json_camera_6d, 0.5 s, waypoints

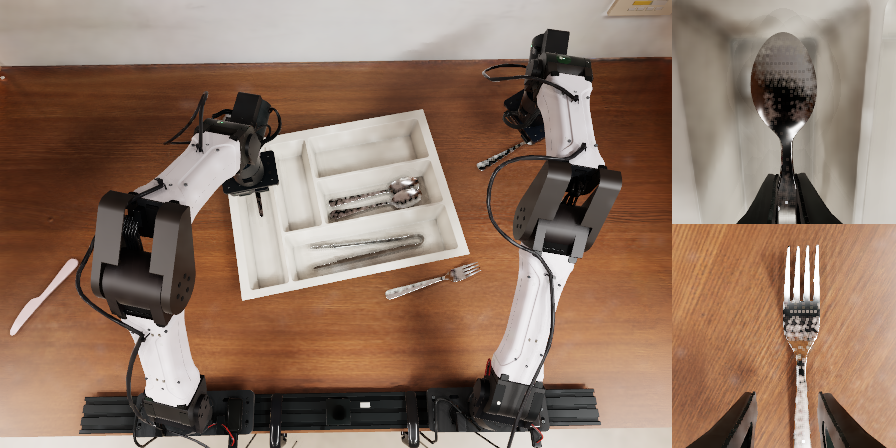R 394 -195 949, 24 17 96, 47 84 -27, 32. L -160 -79 917, -2 18 98, 98 -19 6, 10. Camera 882, 0 -35 -94
{"right": {"position": [0.394, -0.195, 0.949], "rotation": [0.848, -0.515, -0.123, 0.472, 0.840, -0.267], "gripper": 0.032}, "left": {"position": [-0.160, -0.079, 0.917], "rotation": [-0.194, -0.966, 0.170, 0.981, -0.187, 0.055], "gripper": 0.010}}

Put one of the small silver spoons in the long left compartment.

{"right": {"position": [0.394, -0.169, 0.989], "rotation": [0.847, -0.526, -0.074, 0.479, 0.817, -0.322], "gripper": 0.032}, "left": {"position": [-0.161, -0.062, 0.940], "rotation": [-0.201, -0.958, 0.203, 0.979, -0.189, 0.075], "gripper": 0.000}}
